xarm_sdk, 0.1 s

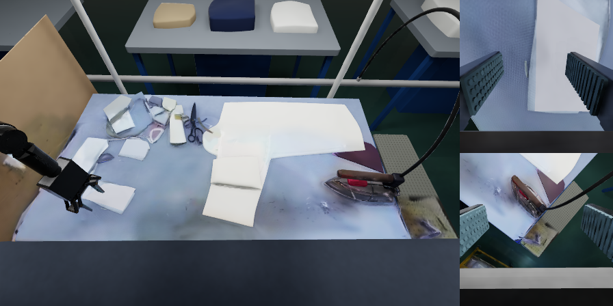R 355 -489 523, 32 1 -95, 61 -76 20, 84. L 396 476 45, 0 0 -100, 96 -28 0, 61. Base. Head 0 57. Camera 112 -1 771, 55 0 -84, 0 -100 -1
right.set_servo_cartesian([354.5, -489.0, 523.1, 167.9, -14.5, 41.9])
right.set_gripper_position(850)
left.set_servo_cartesian([396.2, 476.1, 44.8, 179.9, 0.2, 73.6])
left.set_gripper_position(619)
base.move(0.0, 0.0, 0.0)
head.move(0.0, 57.3)

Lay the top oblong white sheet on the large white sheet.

left.set_servo_cartesian([398.0, 471.9, 39.7, 180.3, 0.3, 73.1])
left.set_gripper_position(459)
head.move(0.0, 57.1)
